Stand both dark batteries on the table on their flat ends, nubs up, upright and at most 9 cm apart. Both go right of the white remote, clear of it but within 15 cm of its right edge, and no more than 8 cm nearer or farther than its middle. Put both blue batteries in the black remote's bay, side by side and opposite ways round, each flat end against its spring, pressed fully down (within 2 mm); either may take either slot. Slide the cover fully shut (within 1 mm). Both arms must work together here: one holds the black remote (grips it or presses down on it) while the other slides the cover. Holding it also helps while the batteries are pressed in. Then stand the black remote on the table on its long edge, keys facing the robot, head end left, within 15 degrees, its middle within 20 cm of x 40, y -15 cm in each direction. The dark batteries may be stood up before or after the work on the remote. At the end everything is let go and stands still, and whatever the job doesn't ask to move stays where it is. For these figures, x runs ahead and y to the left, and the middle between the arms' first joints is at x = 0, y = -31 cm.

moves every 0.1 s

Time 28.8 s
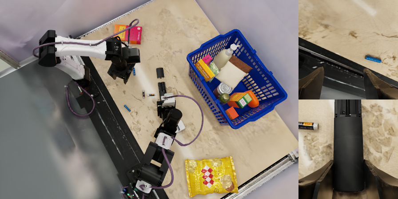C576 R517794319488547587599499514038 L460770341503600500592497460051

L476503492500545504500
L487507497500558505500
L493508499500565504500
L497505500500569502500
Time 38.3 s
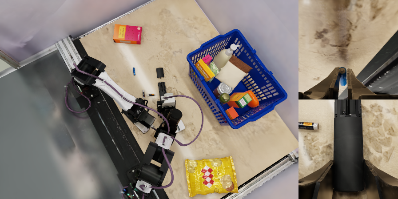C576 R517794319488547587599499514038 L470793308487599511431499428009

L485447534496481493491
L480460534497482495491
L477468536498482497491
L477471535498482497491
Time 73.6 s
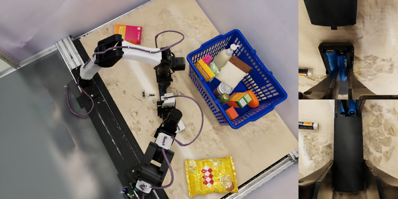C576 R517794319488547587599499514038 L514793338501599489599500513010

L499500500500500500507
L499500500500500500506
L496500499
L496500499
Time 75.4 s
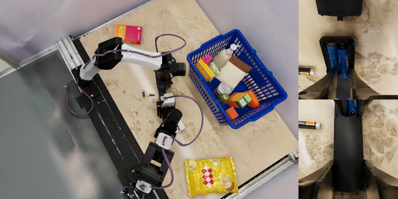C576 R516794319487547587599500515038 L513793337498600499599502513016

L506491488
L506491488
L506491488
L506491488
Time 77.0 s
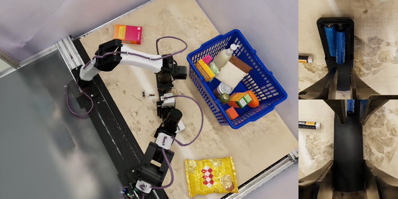C576 R516794319487547587599500515038 L514790332498600499599502513016

L502501501
hold
hold
hold
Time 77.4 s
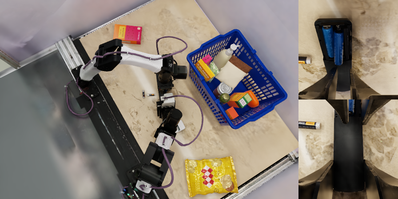C576 R516794319487547587599500515038 L515791333499600499599501513016

hold
hold
L500500500500500500491
L500500500500500500491
L500500500500500500494
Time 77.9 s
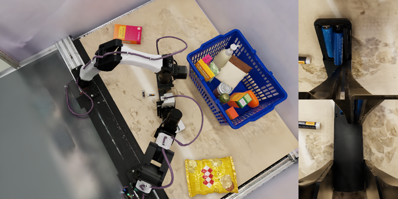C576 R516794319487547587599500515038 L515791333499600499599501513004

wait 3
L498504502501499500500
L497508504501497500500
L496509509502497501500
L493510515503498502500
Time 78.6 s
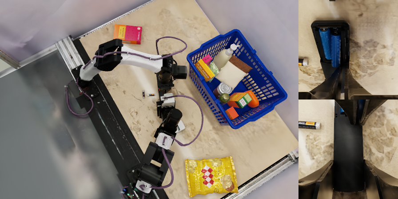C576 R516794319487547587599500515038 L516791333500600499599500515004

L492508519504499503500
L491509521505500503500
L489510522506501504500
L488510521506502505500
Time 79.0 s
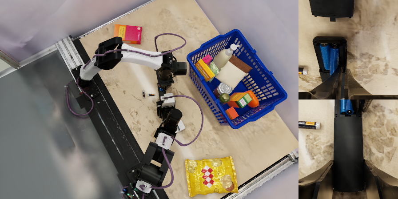C576 R516794319487547587599500515038 L516792339500600502598500518004

L488509516506503504500
L488509514505503505500
L488509512505503505500
L488509513505503505500
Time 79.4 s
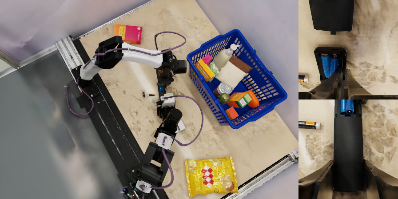C576 R516794319487547587599500515038 L515793342499600504598500518004

L488508513504503505500
L487508511504503505500
L487509508503503505500
L487510506502503505500
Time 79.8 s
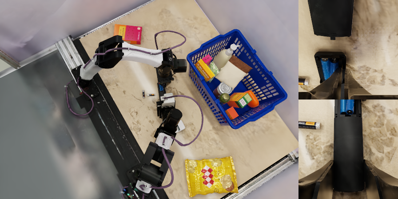C576 R516794319487547587599500515038 L515793343499600505598500518004

L487511505501503505500
L487511503500502505500
L487512502500502505500
L487512502500502505500
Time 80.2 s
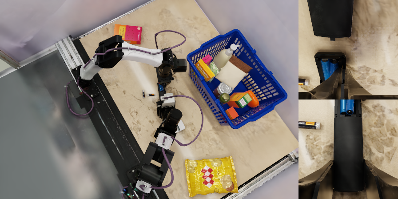C576 R516794319487547587599500515038 L515793343499600505598500517004

L487512502500502505500
L487512502500502505500
L487512502500502505500
L487512502501502505500
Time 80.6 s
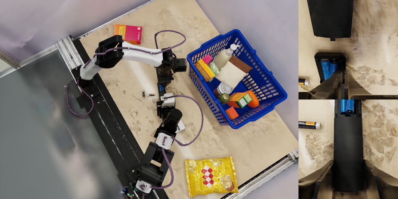C576 R516794319487547587599500515038 L515793343499600504598500517004

L487512502501502505500
L487512502501502505500
L487511502501502505500
L487511502502502505500
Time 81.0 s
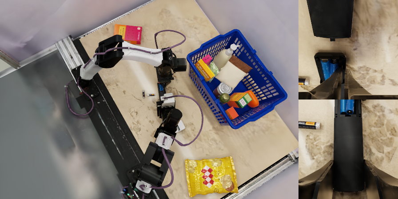C576 R516794319487547587599500515038 L515793343499600503598500517004

L487511502502502505500
L487511502502502505500
L493506501501501502512
L499500501500500500512
L497492494499500500509
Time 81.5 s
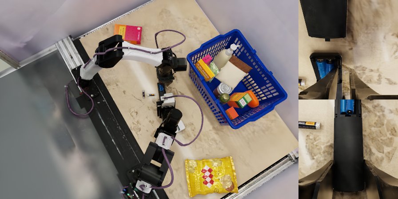C576 R516794319487547587599500515038 L517793343501600503598498518015

L493485488
L492486482498501502500
L491487480498501502500
L491487477498502502500
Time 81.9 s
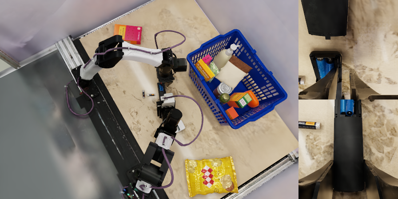C576 R516794319487547587599500515038 L517793342501600503598498519015

L491488477497503502500
L490488478497503502500
L490489479497502503500
L489489478497502503500
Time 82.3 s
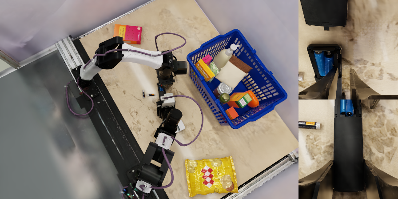C576 R516794319487547587599500515038 L517793339502600503598498518015

L489490477497502503500
L489490479497503503500
L489490483497502503500
L489490485497502503500
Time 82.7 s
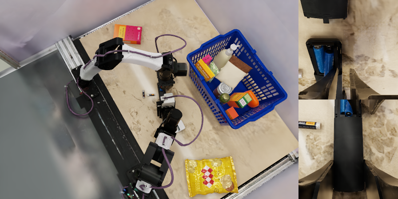C576 R516794319487547587599500515038 L517793338502600503598498518015

L489490485497502503500
L489490485497502503500
L489490485497502503500
L489490485497502503500
L489491487497503503500
L490491488497503503500
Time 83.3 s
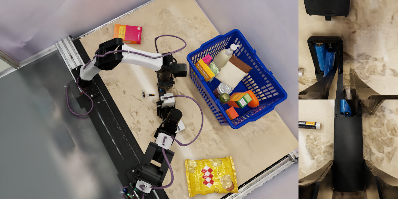C576 R516794319487547587599500515038 L516793337501600503598498518015

L490492488497503503500
L493493490497502502500
L503494502
L509495511502498495500
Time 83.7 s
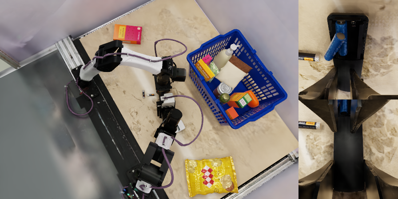C576 R516794319487547587599500515038 L512792330495600497599506514015

L511496511503499495500
L510496511503499495500
L509499510503499496500
L500495510501502498500
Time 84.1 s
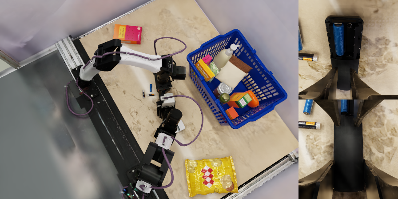C576 R516794319487547587599500515038 L512791332496600498599504515015

L490489510499505500500
L489490506498505500500
L488494503498504502500
L487503498498503504500
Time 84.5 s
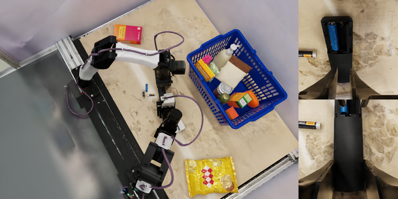C576 R516794319487547587599500515038 L514785335502600498599498513015

L486510496498502506500
L486511496498502507500
L486510496498501506500
L488509496499501506500
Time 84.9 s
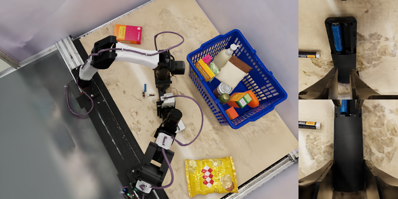C576 R516794319487547587599500515038 L512786335501600498599499511015

L491508497499500505500
L495505497
L498504498
L499504498
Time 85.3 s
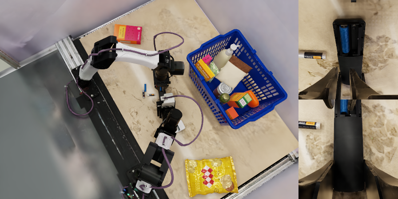C576 R516794319487547587599500515038 L510787335498600497599503511015

L500504500
L500504500
L501504500
L501502500
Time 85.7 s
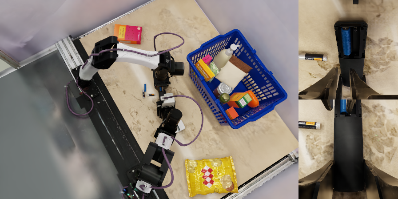C576 R516794319487547587599500515038 L510788335497600497599504511015

L501500500500500499491
L502499500500500499491
L502499500500500499494
L502499500
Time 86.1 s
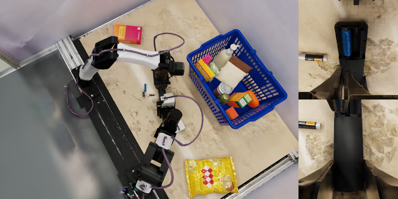C576 R516794319487547587599500515038 L510788335496600497599504511004

L502499500
L502499500
L503502502
L505506505501499498500
L507509506502499498500
L508513507502499498500
L508516508503498498500
L507517510503498499500
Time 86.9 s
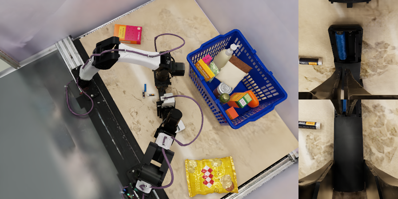C576 R516794319487547587599500515038 L511790335497600497599503511004

L504517510503498500500
L503516511504498501500
L501516510504499502500
L500515509504499502500
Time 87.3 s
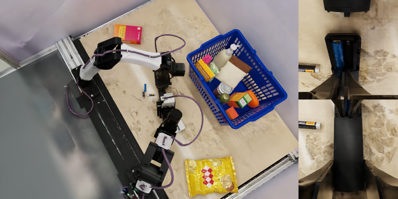C576 R516794319487547587599500515038 L512793336497600498599503512004

L499516510504499502500
L498519510505499503500
L498521511505499504500
L497523511505499504500
L497522511505499504500
L498522511505499504500
L498522511505499504500
L497522511505499504500
L497522511505499504500
L497522511505499504500
L498522511505499504500
L497522511505499504500
L497522511505499504500
L497522511505499504500
L499513506503499502500
L500504500500500500500
L497491501501500501500
L494478502503501501500
L480475505508503500500
L469472509512504499500
L464471512515505497500
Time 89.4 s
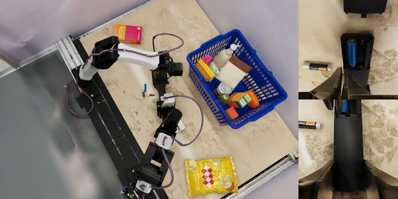C576 R516794319487547587599500515038 L506790337494600502599505511004

L471475509513505497500
L477485508512504497500
L479496509512504499500
L477501509512504499500
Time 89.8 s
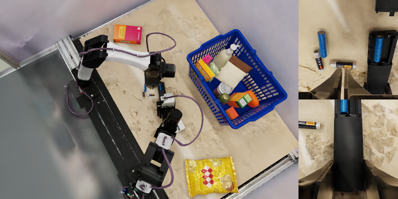C576 R516794319487547587599500515038 L497787338494599511600506508004

L484497508511503497500
L492493507509503494500
L496492507508502494500
L497494507508502494500
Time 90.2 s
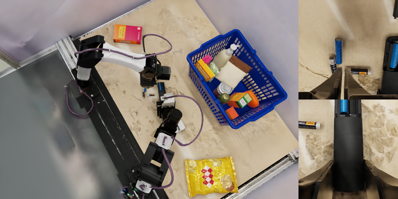C576 R516794319487547587599500515038 L492787339494598517600506505004

L496495506507502495500
L496495505507502495500
L497494505507502495500
L500493505506501494500
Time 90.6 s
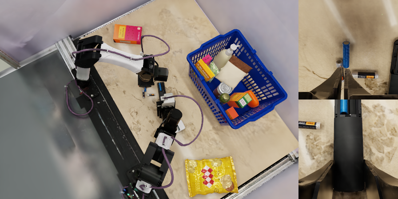C576 R516794319487547587599500515038 L490788339494598520600506504004

L502493504505501495500
L504493504504500495500
L505493503504500495500
L505493503504500495500
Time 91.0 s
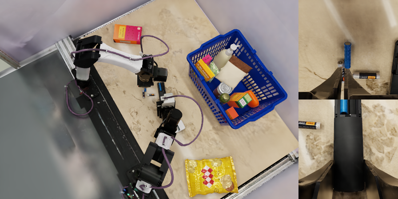C576 R516794319487547587599500515038 L489788340494598521600505504004

L505493503504500495500
L504494503503500496500
L502496502502500497500
L500499502
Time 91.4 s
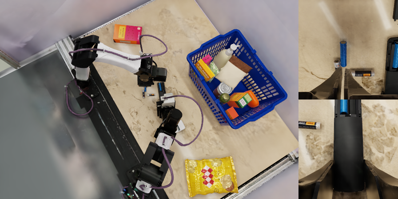C576 R516794319487547587599500515038 L491786340498597524600501504004

hold
hold
hold
hold
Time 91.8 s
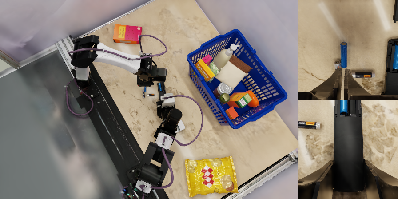C576 R516794319487547587599500515038 L491786341499597524600501504004

L501508499500501500538
L501514498500502500538
L501519498500502501528
L502518499
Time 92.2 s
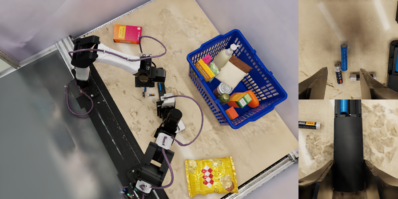C576 R516794319487547587599500515038 L491788340500597524600499503041

L503517499
L501519500
L499520500500502503500
L498520500500502503500
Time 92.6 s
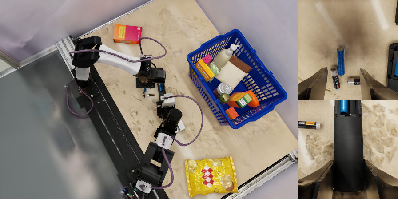C576 R516794319487547587599500515038 L491791340501597524600498503041

L499516500500502503500
L499516500500502503500
L499516500500502503500
L498515500500502503500
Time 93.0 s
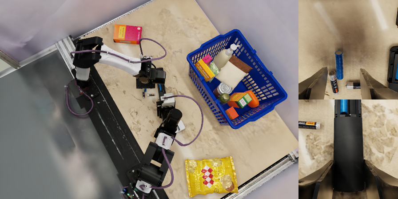C576 R516794319487547587599500515038 L492793340502597524600498503041

L497513500500502504500
L497511500500502503500
L497510500500502504500
L497510500500502504500
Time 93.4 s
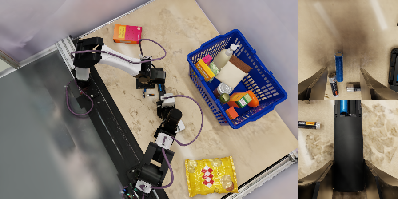C576 R516794319487547587599500515038 L492794340502597524600497503041

L497509500500502504500
L497507500500502503500
L499504500
hold
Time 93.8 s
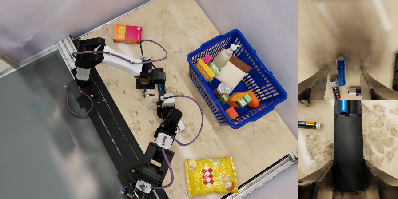C576 R516794319487547587599500515038 L491795340500597524600500502041

L499502500
L500502500500501501460
L500502500500500501460
L498502500500500501471
